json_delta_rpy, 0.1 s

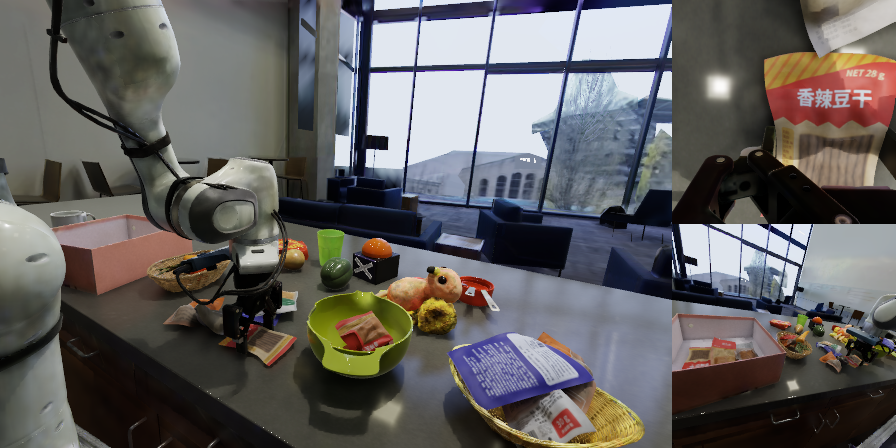R 330 -83 7, 0 0 -100, 100 -3 0, 76. Camera -127 -444 382, 89 39 -23, 41 -91 4

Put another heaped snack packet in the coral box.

{"arm": {"grip": 0.86}}
